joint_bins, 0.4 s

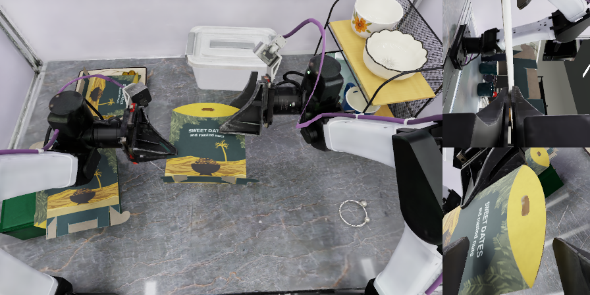R joints 18 111 61 48 -72 36, 348 -14 206, -1 100 1, 79 1 -61, 84. L joints -8 98 39 55 81 -86, 273 92 209, 1 -100 -1, 1 -1 100, 2. Camera -2 -8 707, 49 1 -87, 0 -100 -1

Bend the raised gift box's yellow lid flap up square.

132 107 117 120 131 73 254 128 128 128 128 128 128 0
